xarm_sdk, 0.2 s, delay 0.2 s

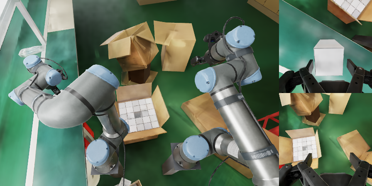R 375 -312 1162, 47 -1 -88, 0 -100 1, 88. L 386 559 908, 0 0 -100, -72 -70 0, 79. Camera -176 49 1725, 56 -3 -83, -5 -100 0
right.set_servo_cartesian([375.2, -311.8, 1161.6, 179.4, -28.1, 0.4])
right.set_gripper_position(850)
left.set_servo_cartesian([385.5, 558.5, 907.6, 180.0, 0.0, -45.9])
left.set_gripper_position(770)

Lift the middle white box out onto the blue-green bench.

left.set_servo_cartesian([385.6, 558.6, 956.7, 179.9, 0.0, -45.9])
left.set_gripper_position(850)
